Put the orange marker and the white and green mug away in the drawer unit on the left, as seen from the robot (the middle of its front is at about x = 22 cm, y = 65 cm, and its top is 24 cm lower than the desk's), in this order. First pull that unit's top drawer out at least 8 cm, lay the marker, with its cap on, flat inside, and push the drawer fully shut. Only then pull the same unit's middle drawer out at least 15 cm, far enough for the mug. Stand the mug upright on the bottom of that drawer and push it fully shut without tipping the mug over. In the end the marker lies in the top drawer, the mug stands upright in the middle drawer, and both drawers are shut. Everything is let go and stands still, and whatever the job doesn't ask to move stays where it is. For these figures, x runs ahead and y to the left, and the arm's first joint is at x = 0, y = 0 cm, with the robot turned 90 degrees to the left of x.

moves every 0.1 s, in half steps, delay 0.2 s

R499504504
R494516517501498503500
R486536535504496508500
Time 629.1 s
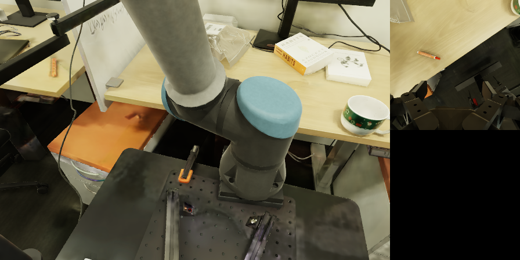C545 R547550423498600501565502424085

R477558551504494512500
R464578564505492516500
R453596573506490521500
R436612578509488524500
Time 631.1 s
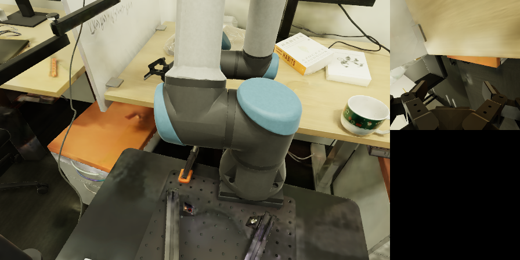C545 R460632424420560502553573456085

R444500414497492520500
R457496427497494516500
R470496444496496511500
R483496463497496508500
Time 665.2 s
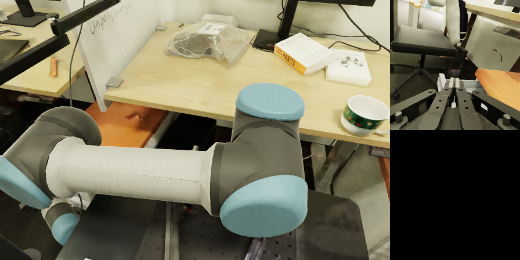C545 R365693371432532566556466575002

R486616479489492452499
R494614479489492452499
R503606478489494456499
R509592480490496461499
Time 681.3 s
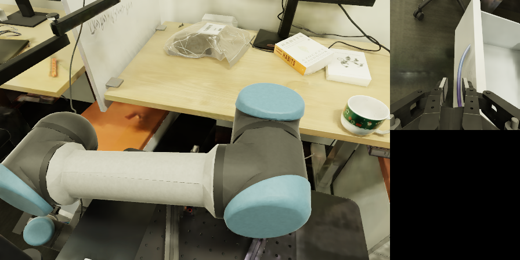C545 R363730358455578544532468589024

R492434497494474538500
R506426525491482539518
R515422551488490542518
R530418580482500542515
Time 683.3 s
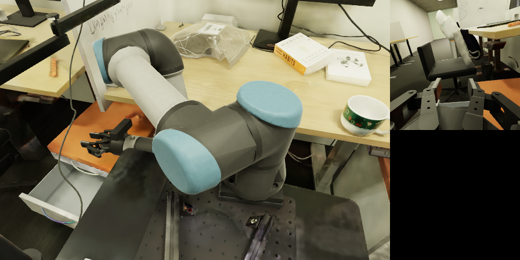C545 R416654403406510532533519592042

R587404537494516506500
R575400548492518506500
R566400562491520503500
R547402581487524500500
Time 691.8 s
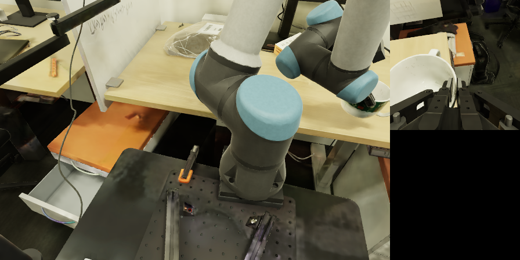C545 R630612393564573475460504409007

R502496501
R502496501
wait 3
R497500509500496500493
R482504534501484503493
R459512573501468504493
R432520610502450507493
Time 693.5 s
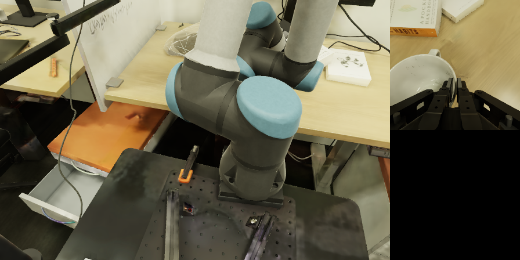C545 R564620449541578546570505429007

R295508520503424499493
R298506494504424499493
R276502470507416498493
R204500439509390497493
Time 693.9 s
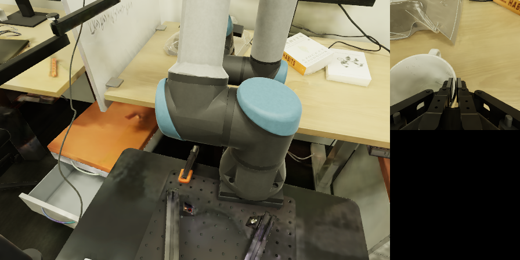C545 R520620454510576564597505478007

R234496412511398497493
R269494396511408497493
R309494390513420498493
R349494397511436499493
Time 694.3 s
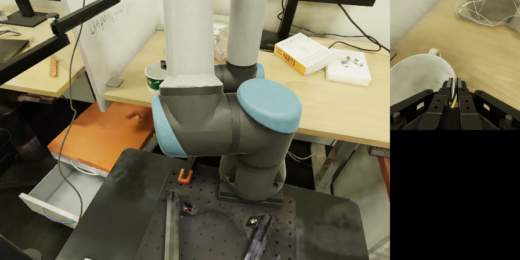C545 R477619442473572565594503535007

R394496414508452501493
R437498443504470501493
R475502473500486500493
R495504490
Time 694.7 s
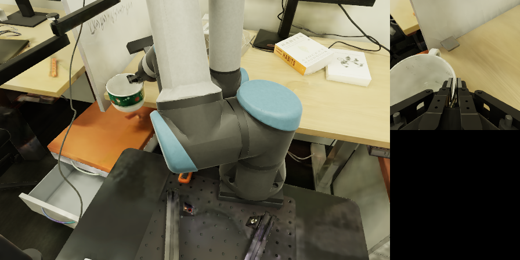C545 R455617426453567557577500564007

R499504496
R499504496
R499504496
R499504496
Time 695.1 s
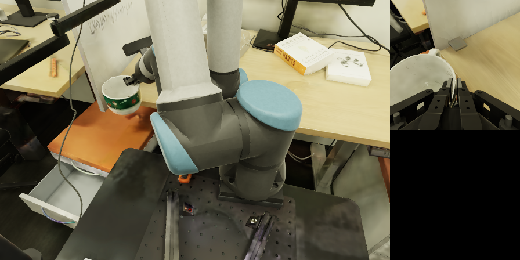C545 R454618425452568555576500565007

R501502498
R501502498
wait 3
R494508500500498500493
R479528506499490502493
R458556511499476504493
R439586513498464506493
R428610508499456508493
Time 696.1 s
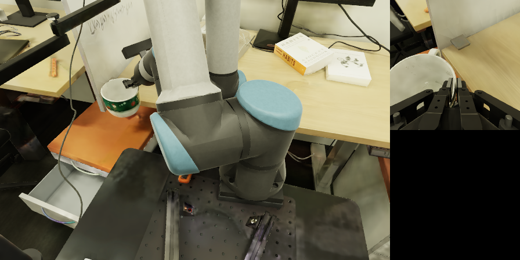C545 R451622426448568552572501570007

R426630494501452511493
R431642479503450516493
R441644463504450518493
R451638450506454521493
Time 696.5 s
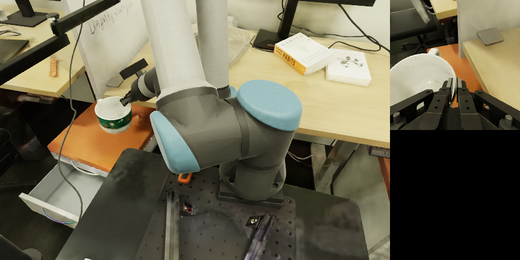C545 R438645425431564534548505588007

R461624439506458521493
R473606436506466521493
R485580444504474518493
R493550464504486512493
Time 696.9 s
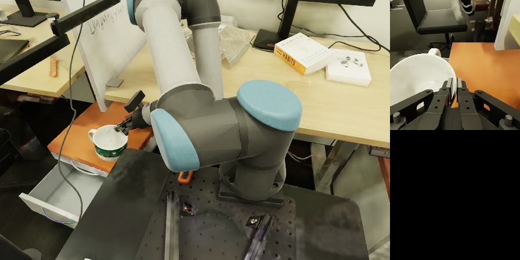C545 R430670413415552513519507598007

R497522484503494505493
R498506499
hold
hold
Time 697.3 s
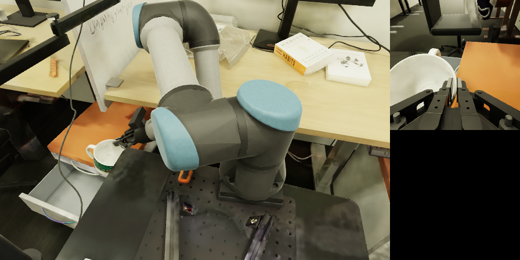C545 R429674409413549510514506599007

hold
R494506498501500498493
R477526486500502494493
R456550468500506487493
R438566452501512485493
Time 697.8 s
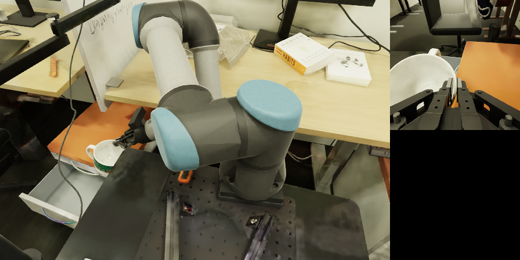C545 R427677408414551510515506599007

R427568440502516488493
R422562430504520495493
R426550425504522501493
R436534426504522508493
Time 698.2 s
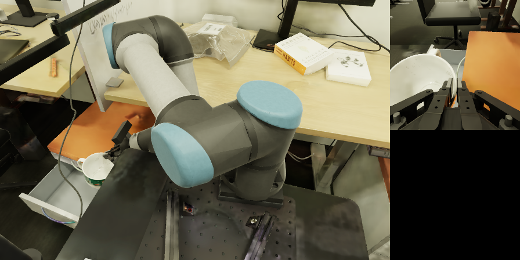C545 R415687399419556518524503597007

R451520437503518511493
R470510458501512509493
R487504481501506504493
R497502495
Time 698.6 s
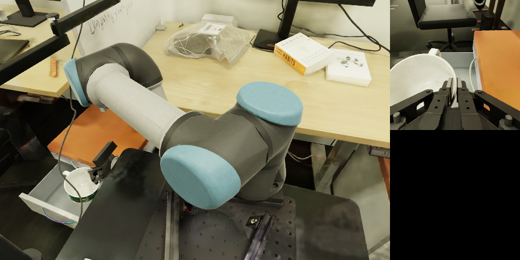C545 R405692387419551529536503593007

hold
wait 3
R499510504498504499493
R494520511495506496493
R495520509497506497493
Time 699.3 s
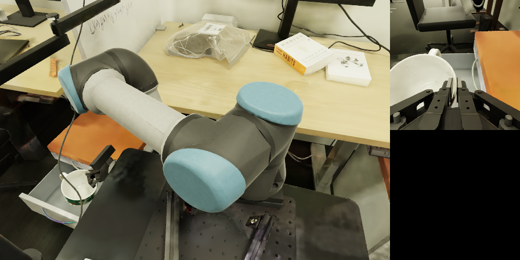C545 R405693387420551531537503593007

R495520509496506494493
R493522508496508494493
R490528511494510494493
R487528513496510494493
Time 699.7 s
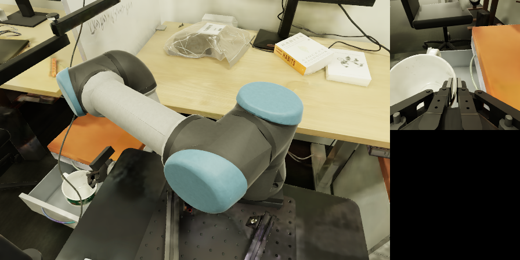C545 R404697389423554532541505591007

R490528511496510494493
R490528511496510494493
R492528510496512494493
R491530509496512492493
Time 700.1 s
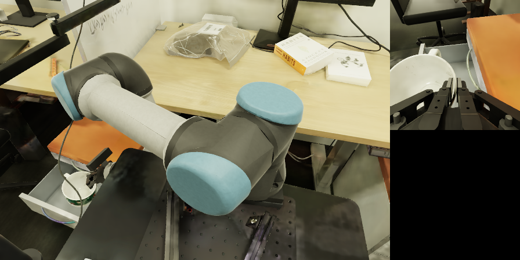C545 R402702391427558536548506588007

R491532509496512492493
R491532509496512492493
R491530509496512494493
R491530509496512492493
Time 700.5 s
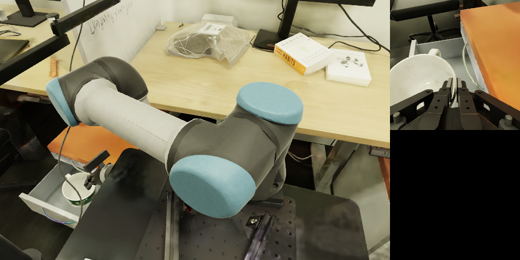C545 R400708393433562540555505583007

R491530509496512492493
R491530509496514492493
R491530509496514492493
R491530508498514493493
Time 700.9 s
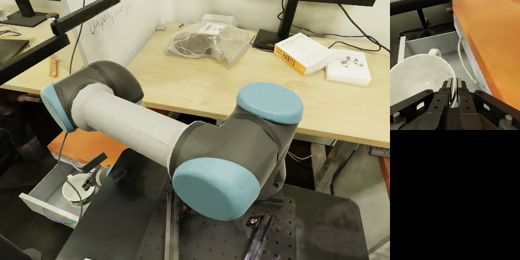C545 R398713395439566544562505579007

R491530508498514493493
R489530507498514493493
R489532507498512493493
R490532505500512494493
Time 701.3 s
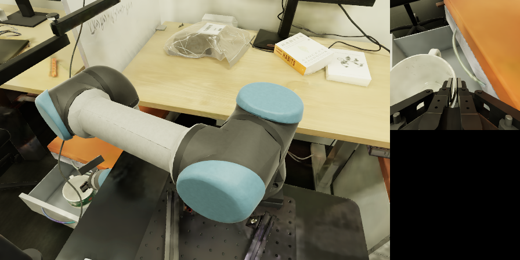C545 R397717396445569548568503573007

R492532504502510494493
R495532503501508496493
R497534501499506496493
R497534501
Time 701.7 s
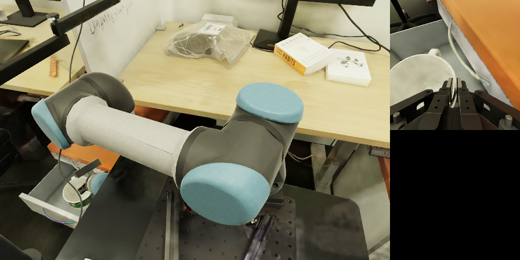C545 R395723397451570552572500569007

R497532501
R500532500
R500534500
R500534500
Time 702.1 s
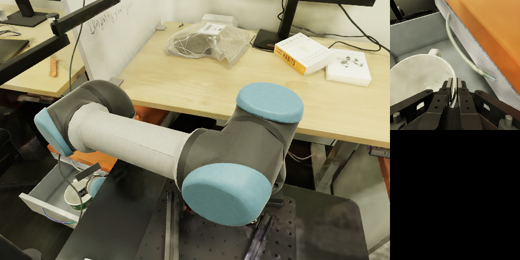C545 R395729397452571552574500568007

R500534500
R503532499
R503530499
R502526501
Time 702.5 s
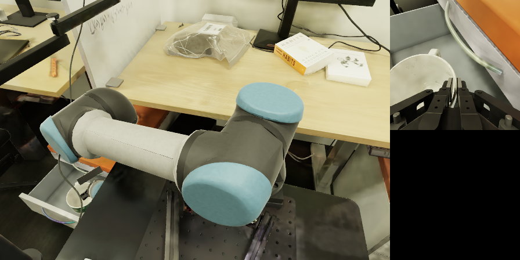C545 R395735397452571552574500568007

R500520500
R500514500
R502508501500502500523
R502504501500502500523
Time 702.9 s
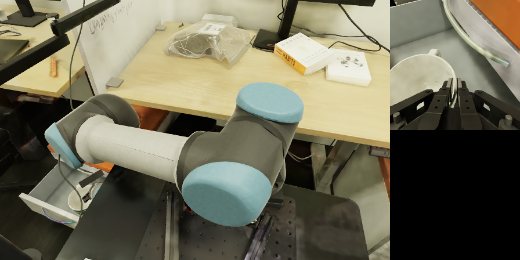C545 R395738397452571552574500568007

R502502501500502500523
R500502500501500498511
hold
hold
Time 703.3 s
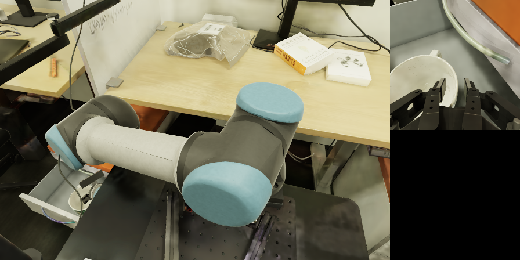C545 R395739397453571553574500567030

hold
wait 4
R506488494
R510474489
R517452480
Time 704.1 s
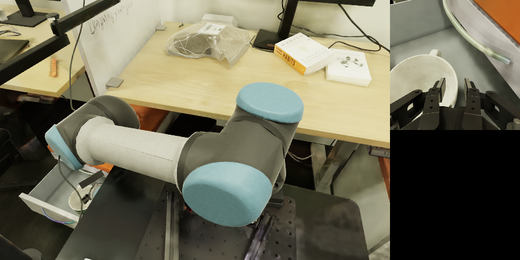C545 R396738397453571553574499567031

R521440475
R516438472494492513500
R506442470489482526500
R492438468487476534470
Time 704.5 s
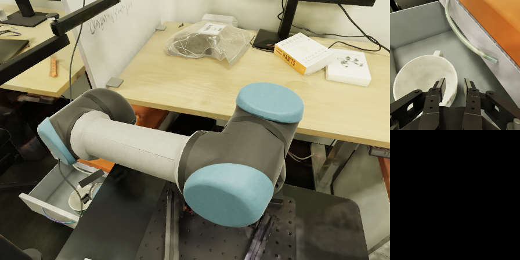C545 R399728392449570550572504569031

R484432465491474533470
R456424460496474532473
R432420456499474534488
R417416451500474532500
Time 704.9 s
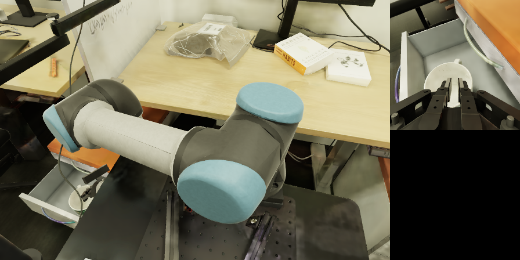C545 R394716385428559536557522579001

R418414449501474530500
R422412444503474528500
R425410441503474530499
R430408437504472531499
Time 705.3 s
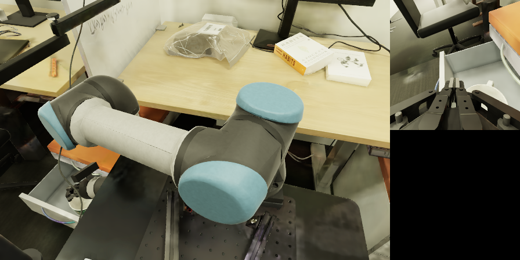C545 R381703376415546524541529587001

R434408434503472530499
R441408430505472529499
R446408427506470527499
R467438453504480518499
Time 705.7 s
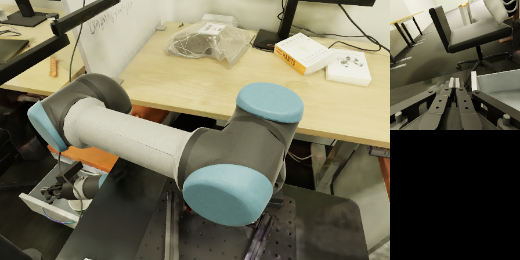C545 R369688364405529509519533592001

R485470480501492509499
R497494501
hold
hold
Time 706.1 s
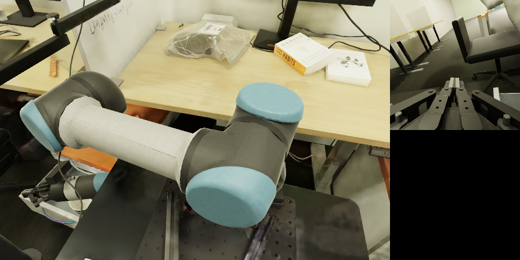C545 R365681358402521502509533594001

R498504499501500498499
R489522503501504492499
R477546505501508484499
R468572506502512475499
R467596504504514468499
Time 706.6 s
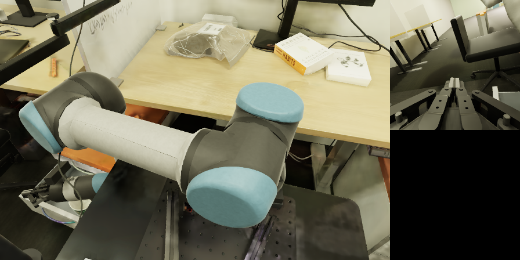C545 R362686359404528505514532594001

R470616501509514461499
R476628496513514456499
R484632492516514451499
R494632487520512448499
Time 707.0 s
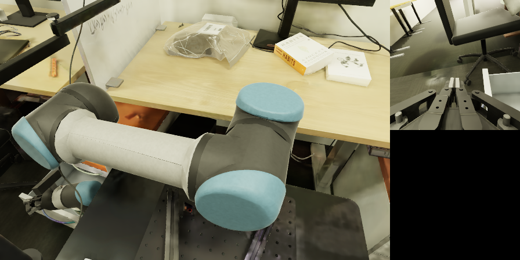C545 R357706359415550515529521593001

R503624484524510447499
R515614482525506449499
R521598482527504452499
R525580481525502458499
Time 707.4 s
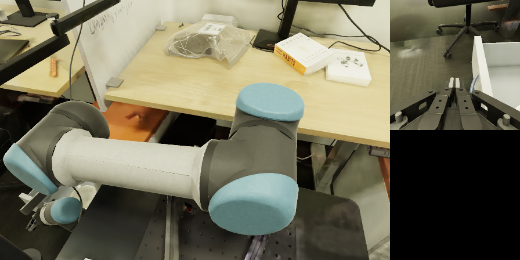C545 R357727356436571529537496593001

R522562484523500463499
R519544487518500472499
R513528492510500482499
R510514495504500493499
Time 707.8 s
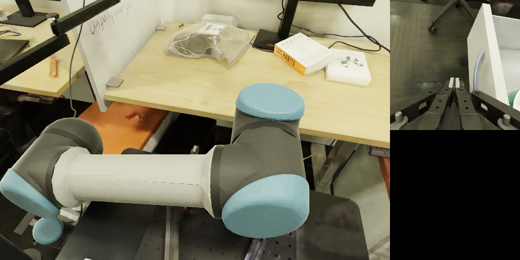C545 R360738354452579540535476591001

R507508498
R504506499
R504504501
R502504501
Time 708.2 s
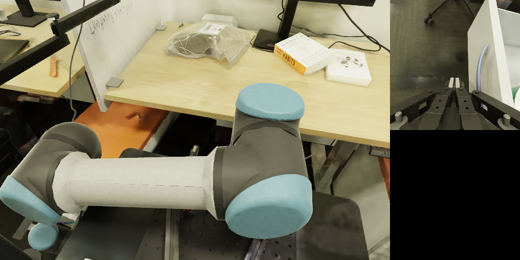C545 R361739353454579540534474590001

R502502501
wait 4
R504496508
R506492513
R505490516
R503490518
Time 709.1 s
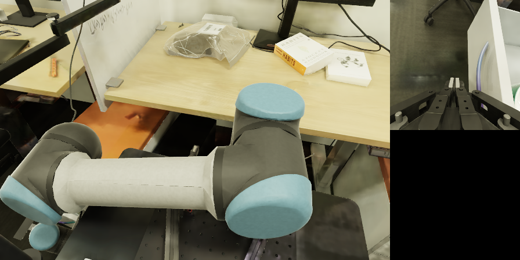C545 R362739354454579540534474590001

R502492520
R502492520
R501494517
R499494515
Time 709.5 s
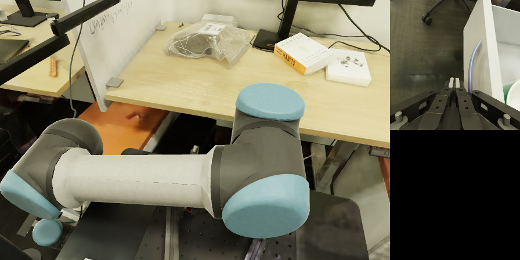C545 R363738357454579540534474590001

R499494516
R501494522501500498499
R504494525503502497499
R506494527504502495499
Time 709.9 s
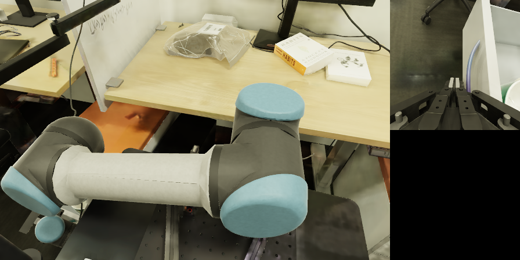C545 R364738359454579540534474590001

R504494527
R504496527504502495499
R504496527506504494499
R506496527507504492499
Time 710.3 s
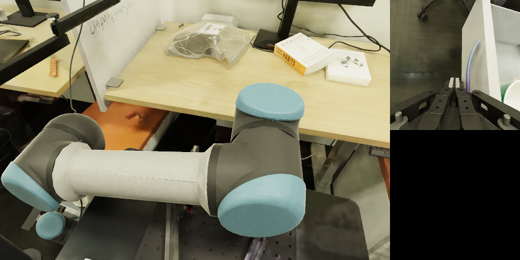C545 R365738363457580542533470590001

R506496527507502492499
R504496527505502491499
R503496528507504492499
R505496529507504492499
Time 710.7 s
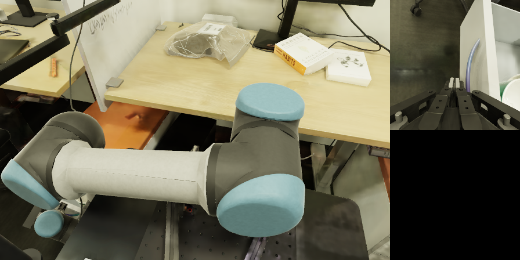C545 R367739366462580545532466588001

R503496528507504492499
R504496527505504491499
R504496527505504491499
R505496529507504492499
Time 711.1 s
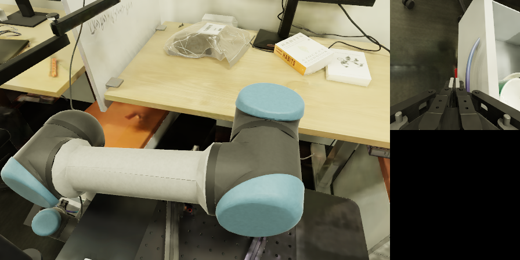C545 R368739370467581549532461586001

R503496528507504492499
R503496528506504494499
R505496529506504494499
R505496529507504492499
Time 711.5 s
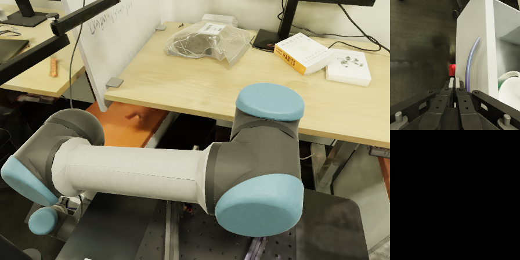C545 R369739374473581553531455584001

R505496529507504492499
R505496529507504492499
R505496529506504494499
R505498529507504492499
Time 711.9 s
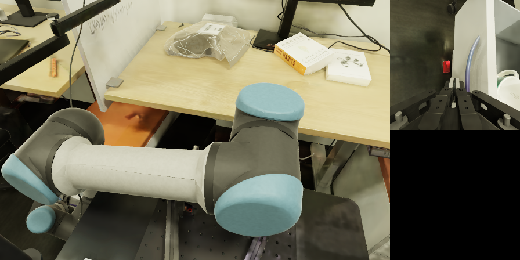C545 R371739377478580556530451582001

R506498527506504494499
R506498527507504492499
R506498527507506492499
R507498530507506492499
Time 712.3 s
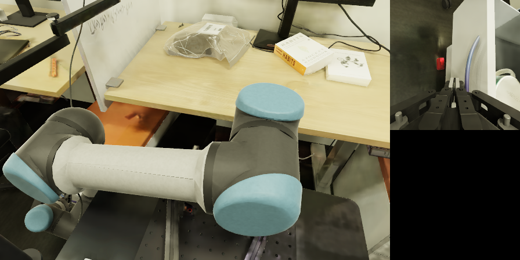C545 R372739381483579560529446579001

R507498530506506494499
R507498530506504494499
R508500528507504492499
R508500528507504492499
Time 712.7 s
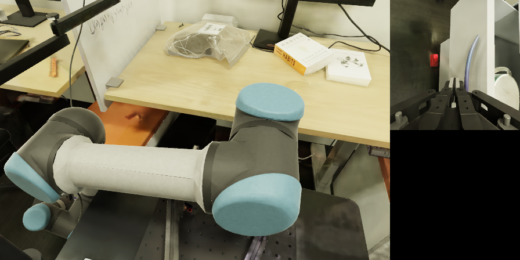C545 R374739385489577563528442576001

R508500528507506492499
R508500528506506494499
R508500528506506494499
R508500528506506494499
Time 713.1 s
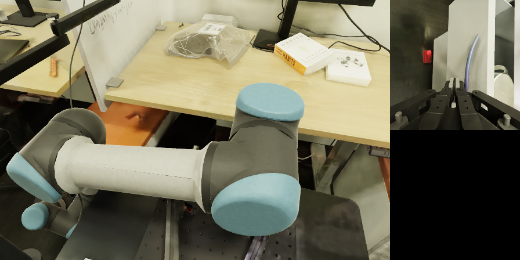C545 R375740389494575566527437573001

R508500528507506492499
R508498528507506492499
R508498528506504494499
R508498528506506494499
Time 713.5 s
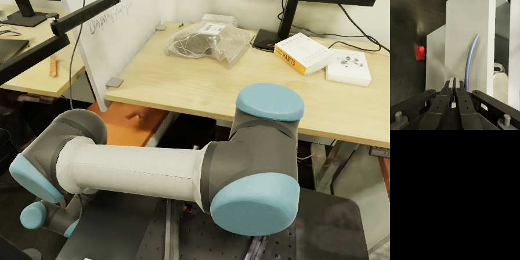C545 R376740392499573569526434570001

R508500528506506494499
R508500528509506492499
R508500528508504494499
R508498528506506494499
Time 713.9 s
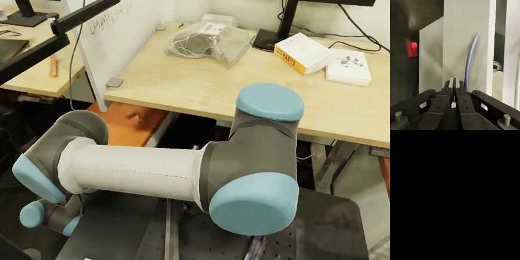C545 R378740396504570571525430567001

R508498528506506494499
R509498528507506492499
R509498528508506494499
R508498528506506494499
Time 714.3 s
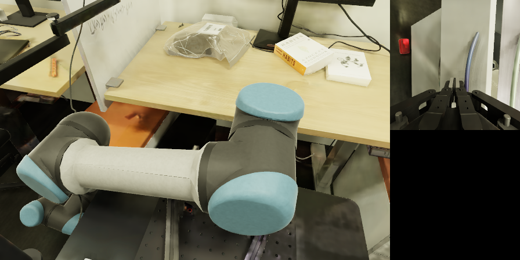C545 R379740400510566574523426563001

R508498528506506494499
R506498521506504496499
R506498521
R506498521
